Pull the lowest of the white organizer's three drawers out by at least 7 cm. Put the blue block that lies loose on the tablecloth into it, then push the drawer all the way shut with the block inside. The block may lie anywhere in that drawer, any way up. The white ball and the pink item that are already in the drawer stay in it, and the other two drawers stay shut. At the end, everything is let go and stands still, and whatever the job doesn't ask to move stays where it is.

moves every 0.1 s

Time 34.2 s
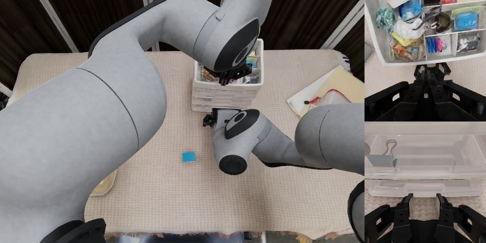C569 R536713333504571571600500494038e575575245 L531654335502600500599498485001e459568241

L500501505
L501502504
L501502503
L501501502
hold
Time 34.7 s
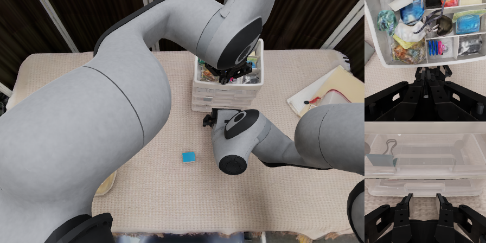C569 R536713333504571571600500494038e575575245 L531655336500600500599500486001e460569242

hold
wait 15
L500502501
L502506502
L502509503
L503513505
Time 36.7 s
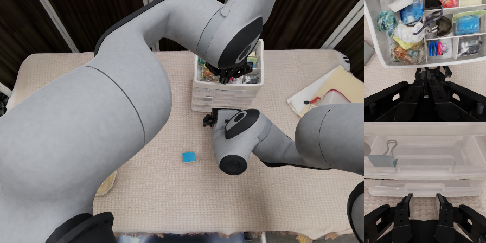C569 R536712333504571570600500494038e575575245 L531655336500600500599500486001e460570242

L505516506
L505518507
L506517507
L506516508
L506514508
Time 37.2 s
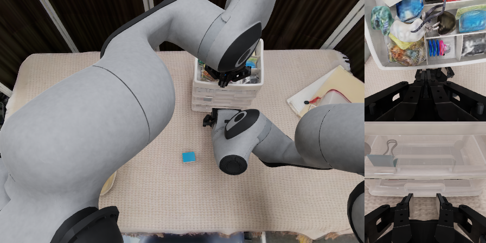C569 R536712333504571570600500494038e575575245 L531659336498600498599502485001e461571243

L506514509
L506513509502500498499
L506513508502500498499
L505514508502500498499
L505515507502500498499
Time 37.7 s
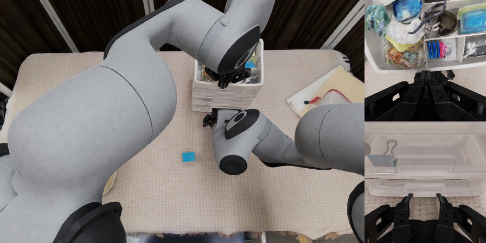C569 R536712333504571570600500494038e575575245 L532662336498600498599501485001e461572244

L505515507502500498499
L504514507502500498499
L504515506502500498499
L504518506502500498499
L504520506502500498499
L504522506502500498499
L504524506502500498499
L504526506502500498499
L504526506502500498499
L504527506
L504528506
L504528506
L504529506
L504530506
L504531506
L504531506
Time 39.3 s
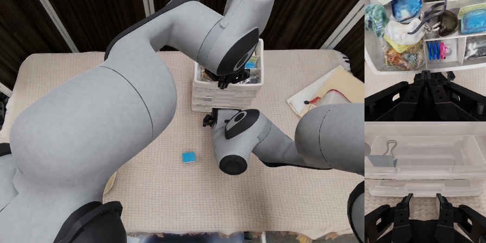C569 R536712333504571570600500494038e575575245 L532663336499600498599501485001e461572244

L504532506
L504532506
L504533506
L504533506
R500501503 L504533506
R500502506 L504533506
R500502506 L504533506
R500501509 L504534506
R500501511 L504534506
R499502512 L504534506
R498503511 L504534506
